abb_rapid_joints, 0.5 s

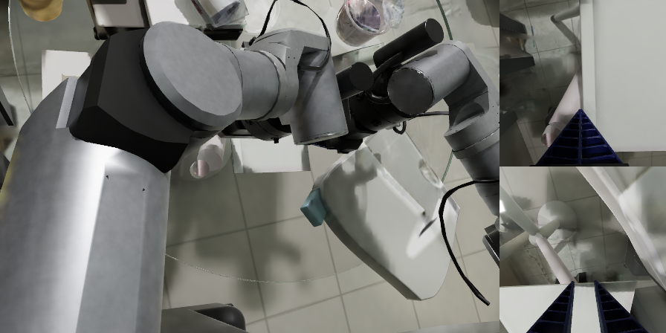R joints -33 -40 30 -86 -51 84 30, 359 -221 13, 0 6 -100, -100 0 0, 29. L joints -84 8 -94 -60 75 62 10, 358 -58 14, 14 1 -99, 1 -100 -1, 0. Camera 147 195 720, 19 -37 -91, -8 -93 36
T_ROB_R: MoveAbsJ [-33.5,-39.6,29.8,-86.0,-51.0,83.9,29.8], vmax, fine, tool0;
T_ROB_R: g_MoveTo 28.6;
T_ROB_L: MoveAbsJ [-83.6,8.1,-94.2,-60.3,74.9,62.3,10.3], vmax, fine, tool0;
T_ROB_L: g_MoveTo 0.0;

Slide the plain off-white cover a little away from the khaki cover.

T_ROB_R: MoveAbsJ [-34.9,-39.5,29.5,-83.7,-52.1,83.4,28.1], vmax, fine, tool0;
T_ROB_R: g_MoveTo 28.4;
T_ROB_L: MoveAbsJ [-83.6,8.3,-93.6,-58.4,76.0,61.7,13.1], vmax, fine, tool0;
